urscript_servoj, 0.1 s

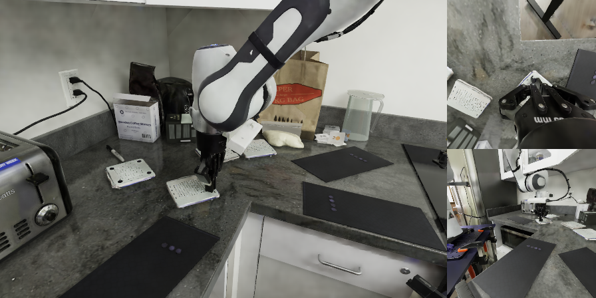R joints -10 40 28 -110 -31 144 -11, 590 191 42, 1 0 -100, -74 67 -1, 11. Camera 42 357 447, 84 -30 -46, -33 -95 3
servoj([-0.1760, 0.6971, 0.4947, -1.9230, -0.5430, 2.5069, -0.1931])
rq_move(222)

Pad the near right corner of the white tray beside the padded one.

servoj([-0.1801, 0.6920, 0.4988, -1.9285, -0.5344, 2.5000, -0.1948])
rq_move(255)
